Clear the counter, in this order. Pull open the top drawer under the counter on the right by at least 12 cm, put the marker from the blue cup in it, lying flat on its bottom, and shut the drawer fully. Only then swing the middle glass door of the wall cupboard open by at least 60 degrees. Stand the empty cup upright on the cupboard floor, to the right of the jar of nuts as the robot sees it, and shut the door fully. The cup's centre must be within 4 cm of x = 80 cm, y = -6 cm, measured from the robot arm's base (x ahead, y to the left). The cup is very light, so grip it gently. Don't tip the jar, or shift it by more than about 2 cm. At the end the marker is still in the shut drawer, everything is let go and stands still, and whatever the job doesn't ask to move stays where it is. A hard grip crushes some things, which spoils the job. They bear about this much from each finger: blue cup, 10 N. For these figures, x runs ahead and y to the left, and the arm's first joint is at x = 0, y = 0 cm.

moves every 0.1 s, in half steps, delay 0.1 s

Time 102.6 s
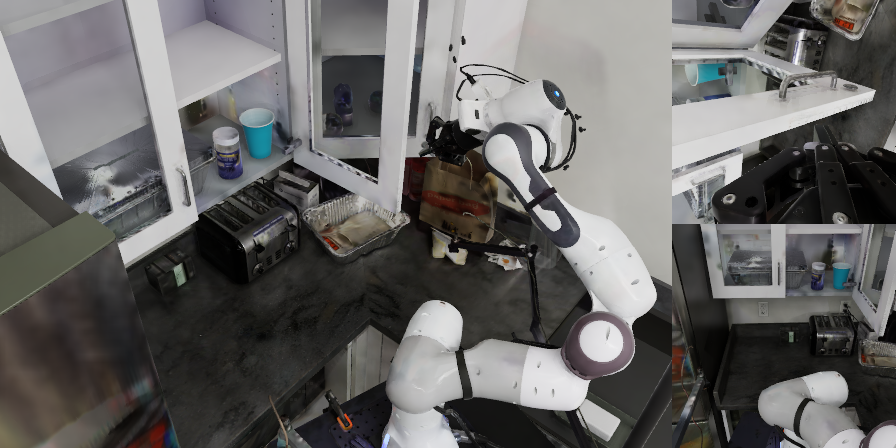C541 R551716554435566537559575470000e621731428

R505484581494472500500
R491482566494478497500
R487482553495484494500
R490484542495488494500
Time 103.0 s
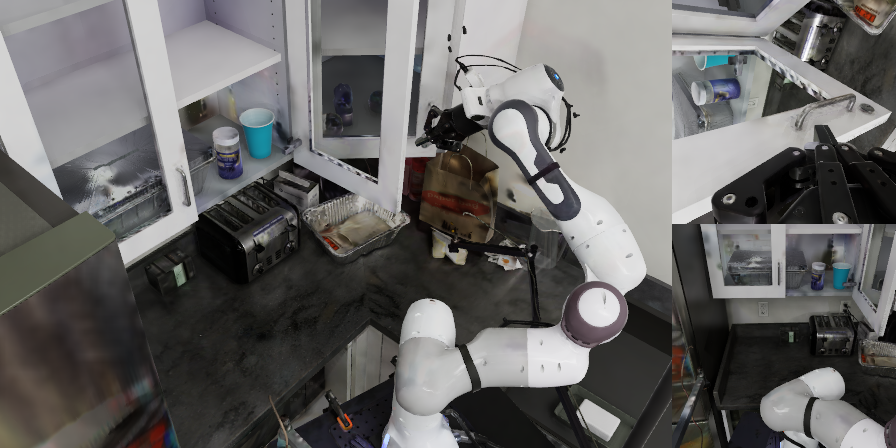C541 R547716564428564526561577480000e622731444

R503484533495494494500
R508486526495496494500
R509488521495496494500
R506488521495496494500
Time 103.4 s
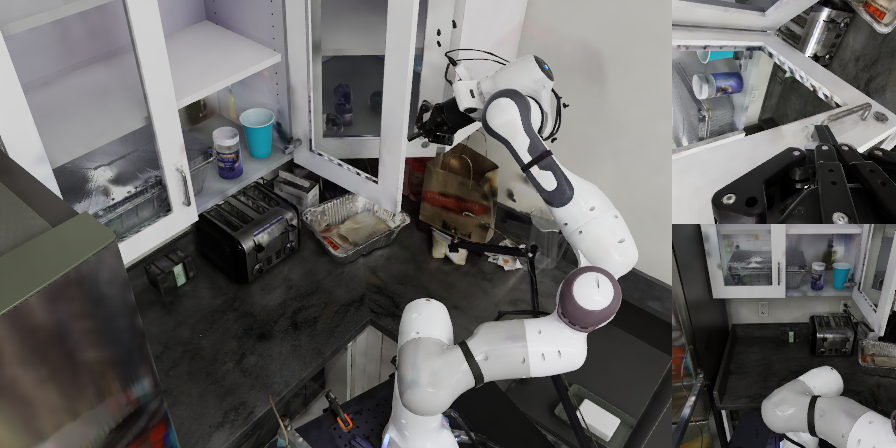C541 R544715566427565524562576482000e621729449

R505490523495498494500
R504490524495498494500
R502490523495498494500
R506488521494498497500
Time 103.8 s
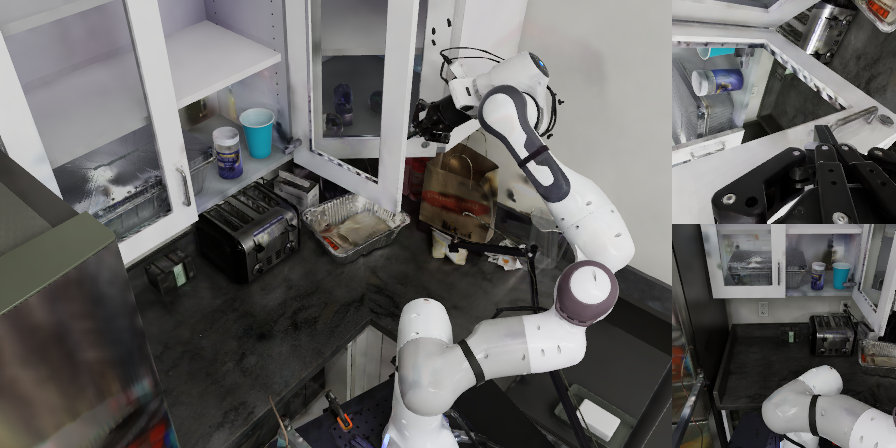C541 R541715568427565521563576484000e620728452

R512488519494500497500
R517488515494502497500
R521488513496502496500
R521488511496502496500
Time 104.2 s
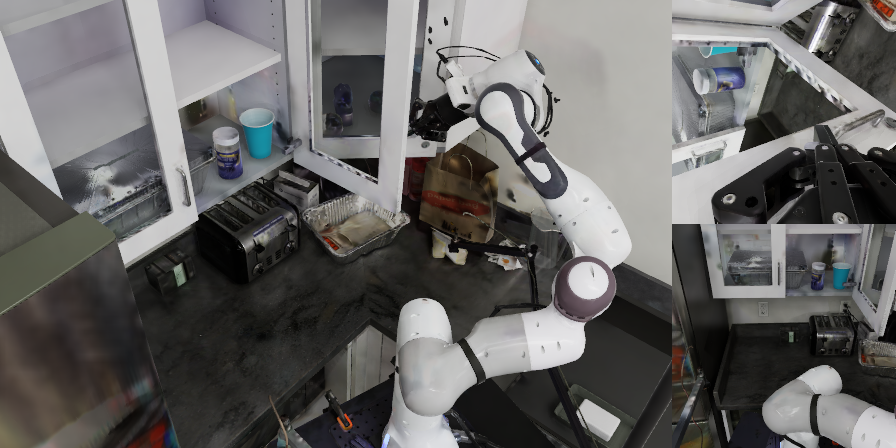C541 R540715569427565520563576484000e619727453

R521488511495502494500
R518488513496502496500
R514492512
R505496509
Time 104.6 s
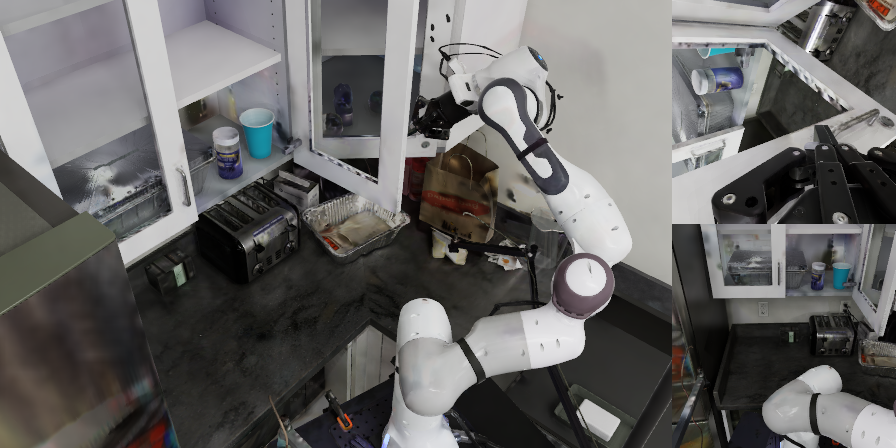C541 R543714570428566520564575483000e618725454

R501500504
hold
hold
hold
